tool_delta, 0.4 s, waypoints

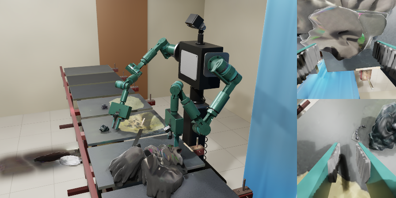R -233 832 1710, -28 86 -43, -86 -3 51, 24. L 137 736 1341, 0 100 1, -31 -1 95, 80. Camera 863, 0 34 94, 100 0 0

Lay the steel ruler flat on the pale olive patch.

R498498497500500500501 L500500500
